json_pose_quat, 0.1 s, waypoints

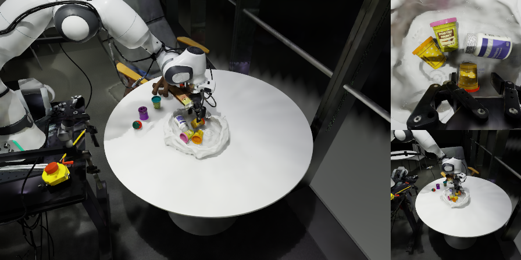R 686 71 68, -2 1 -100, -35 94 1, 62. Camera 452 -835 901, 18 69 -70, 97 -26 0
{"arm": {"position": [0.686, 0.071, 0.068], "rotation": [0.009, 0.177, -0.984, -0.004], "gripper": 0.062}}

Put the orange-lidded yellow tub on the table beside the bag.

{"arm": {"position": [0.695, 0.070, 0.030], "rotation": [0.001, 0.182, -0.983, 0.001]}}
